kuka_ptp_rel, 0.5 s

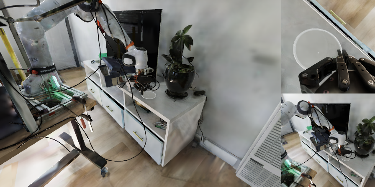R joints -16 57 -27 -103 53 151 -99, 425 -435 247, 2 -3 -100, -35 94 -3, 7. Camera -329 -909 772, 72 47 -51, 54 -84 0

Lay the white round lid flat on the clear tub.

PTP_REL {A1 13.51, A2 -16.56, A3 -8.58, A4 -11.53, A5 -11.49, A6 -3.53, A7 12.34}
GRIP(0.5)
